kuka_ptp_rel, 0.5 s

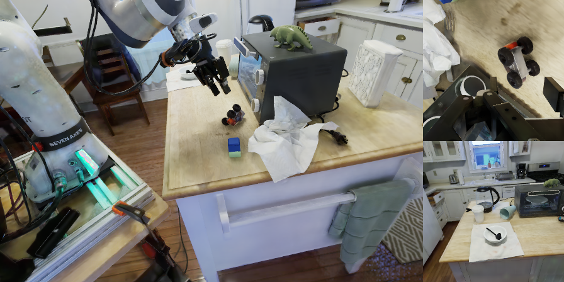R joints -16 -4 -12 -154 -61 160 33, 407 -216 113, 16 -40 -90, 11 92 -38, 55. Camera -27 -644 392, 51 61 -61, 69 -71 -12

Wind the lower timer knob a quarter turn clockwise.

PTP_REL {A1 4.01, A2 8.24, A3 7.55, A4 8.86, A5 -3.20, A6 -21.48, A7 24.80}
GRIP(55.5)
